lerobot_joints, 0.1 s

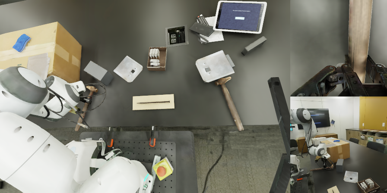R joints 45 52 -1 -115 3 167 58, 393 379 28, -1 0 -100, 29 96 0, 30. Camera 147 -203 954, 28 20 -94, 3 -98 -20
{"j1.pos": 44.6, "j2.pos": 52.3, "j3.pos": -1.0, "j4.pos": -115.2, "j5.pos": 2.6, "j6.pos": 167.2, "j7.pos": 57.8, "grip.pos": 34}

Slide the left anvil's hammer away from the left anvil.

{"j1.pos": 46.1, "j2.pos": 51.0, "j3.pos": -1.5, "j4.pos": -117.1, "j5.pos": 3.4, "j6.pos": 167.9, "j7.pos": 59.8, "grip.pos": 0}
